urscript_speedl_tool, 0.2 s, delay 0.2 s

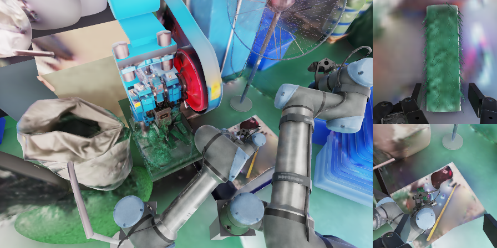R 470 605 545, 0 87 49, 100 0 1, 87. L 381 1229 644, -11 94 32, 94 0 33, 59. Camera 1089, 1 82 57, 100 -1 0

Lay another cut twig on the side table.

speedl(in_tool([0.000, 0.000, 0.000, 0.00, 0.00, 0.00]), a=5) # right
rq_move(1) # right
speedl(in_tool([0.012, -0.003, -0.051, 0.00, 0.00, 0.00]), a=5) # left
rq_move(83) # left
